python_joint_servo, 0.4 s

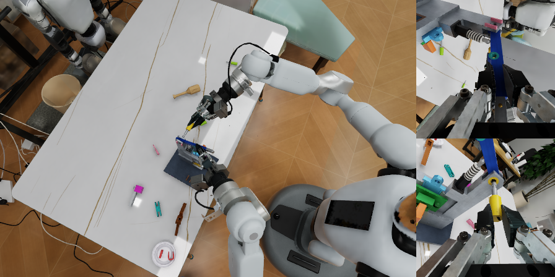R joints -8 46 -2 84 12 4 -60, 644 -74 234, 43 83 -34, 69 -6 72, 15. L joints 6 -61 2 -116 -147 -31 -73, 578 -1 278, 70 -55 -45, 50 -8 87, 16. Camera 450 205 1100, 13 -28 -95, -91 -41 0
right.servo_j([-0.141, 0.809, -0.034, 1.468, 0.216, 0.063, -1.049])
right.gripper.move(0.015)
left.servo_j([0.112, -1.059, 0.035, -2.019, -2.572, -0.545, -1.280])
left.gripper.move(0.016)

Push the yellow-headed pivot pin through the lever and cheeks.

right.servo_j([-0.147, 0.813, -0.036, 1.481, 0.211, 0.053, -1.041])
right.gripper.move(0.000)
left.gripper.move(0.000)
